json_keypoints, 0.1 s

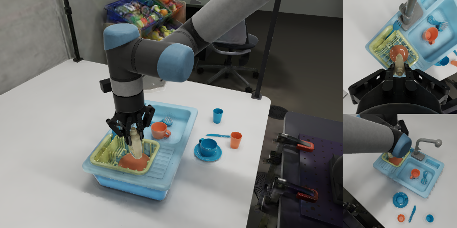R 583 96 180, -1 0 -100, -57 -82 1, 25. Camera 282 541 642, 31 -75 -59, -92 -39 0
{"arm": {"points": [584.4, 96.7, 299.8, 596.1, 114.7, 179.6, 570.4, 77.9, 179.9]}}

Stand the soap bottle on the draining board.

{"arm": {"points": [567.0, 93.8, 302.0, 573.9, 101.1, 182.0, 559.4, 86.8, 182.0]}}
